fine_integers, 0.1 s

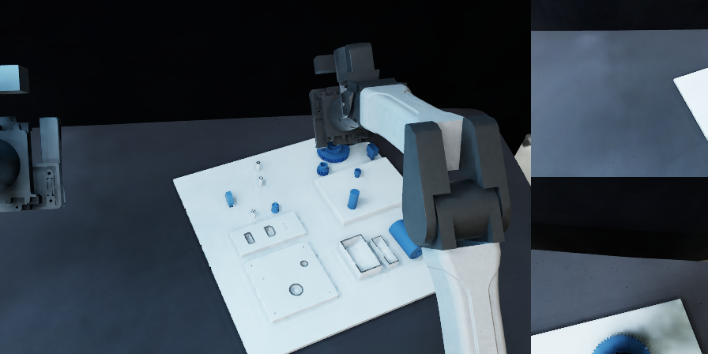R 604 -208 32, 68 5 -73, 7 -100 0, 51. L 338 243 220, 72 -2 -69, -3 -100 0, 74. Camera -119 3 709, 69 -8 -72, -10 -99 1
60369,-20751,3219,-28928,-1067,-11488,5093,33834,24297,22000,28737,-435,12307,7400

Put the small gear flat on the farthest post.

60225,-20957,3095,-29037,-978,-11374,5070,33828,24299,21983,28742,-435,12299,7400
